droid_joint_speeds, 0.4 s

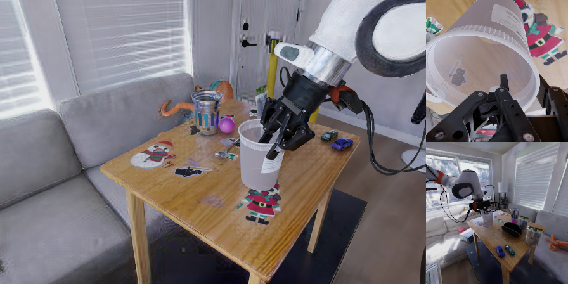R joints 4 -21 6 -139 21 138 -60, 505 122 121, 33 26 -91, -82 56 -14, 35. Camera 328 593 433, 48 -71 -52, -83 -56 1

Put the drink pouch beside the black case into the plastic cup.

[-0.03, 0.05, -0.11, 0.61, -0.24, -0.77, -0.21, 0.60]
